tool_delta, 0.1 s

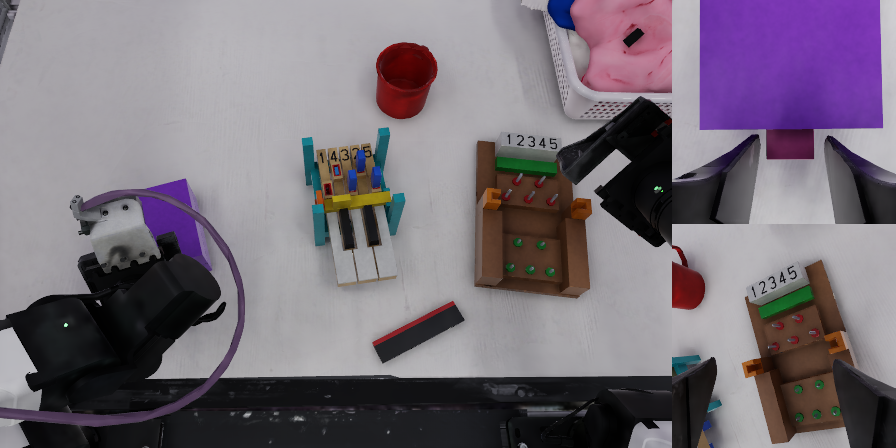R 310 534 297, 7 58 81, 82 43 -38, 89. L -219 641 200, -23 64 74, 95 -1 30, 49. Camera 699, 1 92 40, 100 -1 0

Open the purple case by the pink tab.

R500500500 L503500499500499500482
